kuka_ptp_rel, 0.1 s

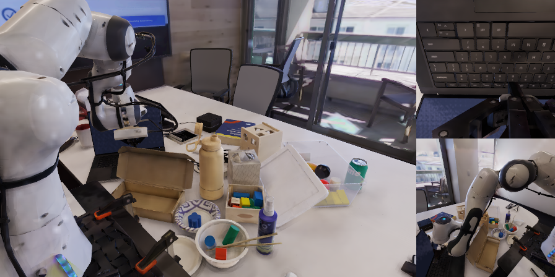R joints 37 63 10 -91 -24 169 5, 485 539 64, 17 24 -96, -84 55 -1, 0. Camera -17 -467 638, 63 63 -45, 70 -71 -2

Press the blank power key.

PTP_REL {A1 -1.81, A2 0.84, A3 0.52, A4 1.10, A5 0.10, A6 -0.32, A7 -1.97}
